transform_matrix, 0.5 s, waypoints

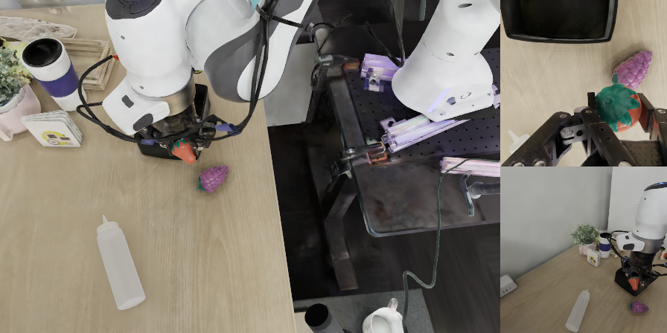R 547 140 135, 0 -3 -100, -98 20 -1, 42. Camera 468 526 757, -6 -47 -88, -99 12 0
matrix: -0.204 -0.979 0.001 0.547 -0.978 0.204 -0.031 0.140 0.030 -0.007 -1.000 0.135; gripper: 0.042

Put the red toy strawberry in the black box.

matrix: -0.183 -0.983 -0.001 0.585 -0.983 0.183 0.000 0.046 0.001 0.001 -1.000 0.134; gripper: 0.002
